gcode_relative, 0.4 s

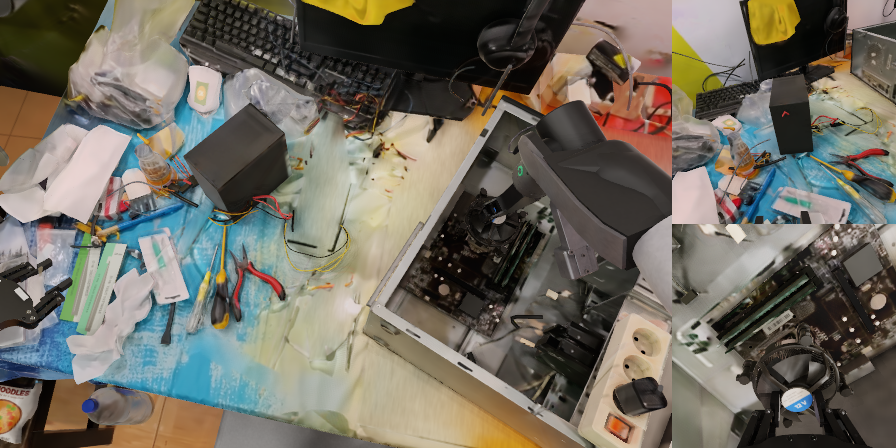R 522 -244 119, 7 6 -100, -53 85 1, 31. L 268 392 182, 81 -40 -43, -50 -85 -16, 35. Camera 163 -45 883, 35 7 -93, 20 -98 0

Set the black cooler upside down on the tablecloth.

T1 G91 G1 X-8.3 Y0.3 Z20.8 A1.8 B-0.6 C-1.6 S0.0
T2 G91 G1 X2.1 Y-18.7 Z8.8 A1.5 B-4.7 C-3.9 S34.5
